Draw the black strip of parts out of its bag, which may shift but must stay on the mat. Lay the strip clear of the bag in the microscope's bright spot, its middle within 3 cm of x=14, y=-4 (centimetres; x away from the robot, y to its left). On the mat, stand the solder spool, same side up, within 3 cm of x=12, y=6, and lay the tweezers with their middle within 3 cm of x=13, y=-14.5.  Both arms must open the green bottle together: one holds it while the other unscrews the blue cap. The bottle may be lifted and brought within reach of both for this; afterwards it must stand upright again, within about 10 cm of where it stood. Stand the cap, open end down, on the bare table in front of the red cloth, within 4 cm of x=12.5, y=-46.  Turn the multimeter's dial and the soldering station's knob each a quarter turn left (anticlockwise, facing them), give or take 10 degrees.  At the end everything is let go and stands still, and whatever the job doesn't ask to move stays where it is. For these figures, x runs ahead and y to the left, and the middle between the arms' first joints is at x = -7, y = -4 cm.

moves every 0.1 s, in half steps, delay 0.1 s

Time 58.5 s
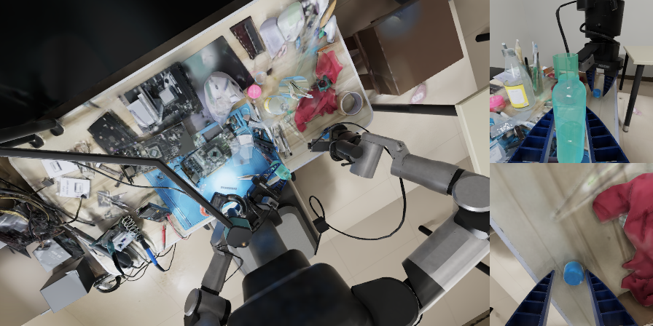C608 R614744200501600499492501600041e641615185 L568724179564503576576500436036e497681080

R458420489504528502500
R444428481503530504500
R443434479502532501500
R442438478502534501500
R442438478501534503500
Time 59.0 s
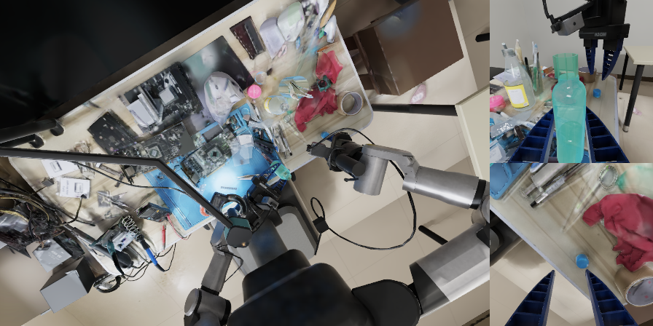C608 R604725194501600500520500598041e643604183 L568724179564503576576500436036e497681080

R443438479501534503500
R442438480502534501500
R442438480502532501500
R441438480501532503500
R440448477501530503500
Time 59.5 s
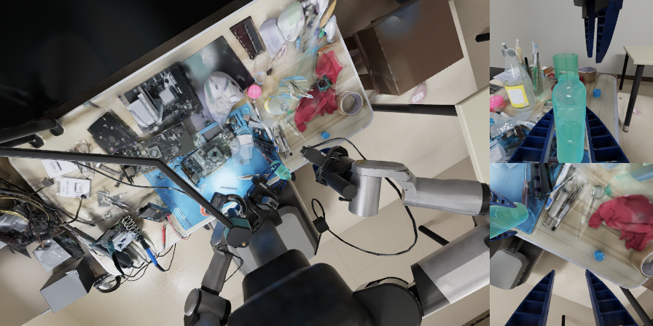C608 R591710188502600499552500585041e641600184 L568724179564503576576500436036e497681080

R442456478503526504500
R441466475501524503500
R441472475502524501500e470536527
R435484474501522503500e461548531
R436494468498520504500
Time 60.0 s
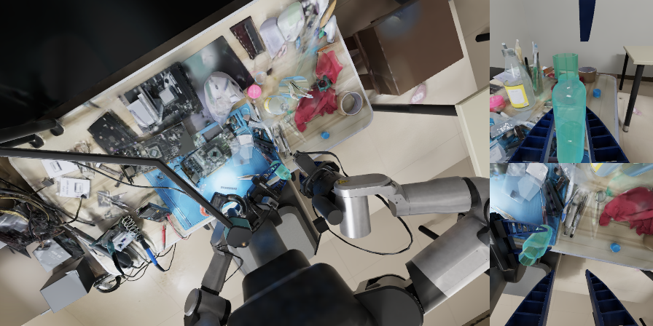C608 R578701181501600500573499568041e635604190 L568724179564503576576500436036e497681080

R460498481499510502500
R465502486502506501500
R465506486502510501500
R468506483499506502500
R481514492
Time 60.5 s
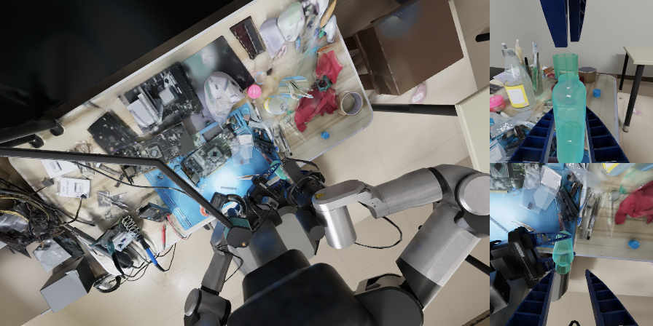C608 R567701176500600500581500559041e626613195 L568724179564503576576500436036e497681080

R489520499500502500500
R495520497
R496512498
R498510499
R497512501
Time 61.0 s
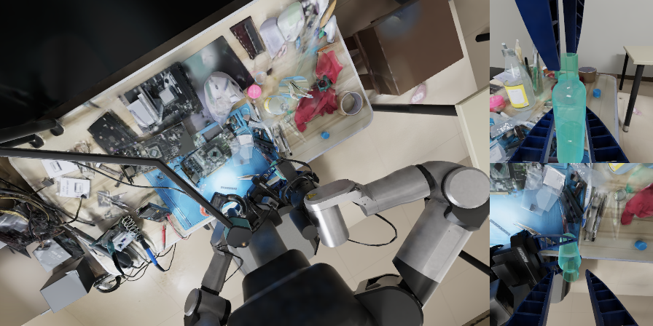C608 R565705175500600500582500558041e623616196 L568724179564503576576500436036e497681080

R498512499
R500510500
R500510500
R500512500
R498508499
